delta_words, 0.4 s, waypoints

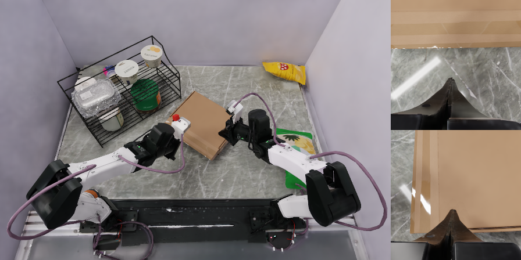R 119 839 492, -72 42 54, 64 12 76, 0. L -52 862 438, 46 65 60, 80 0 -60, 0. Camera 963, 2 86 51, 100 -2 0

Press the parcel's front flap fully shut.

R left 4 down 33 tipaway 5 ccw 1 tipright 4 L right 0 tipaway 0
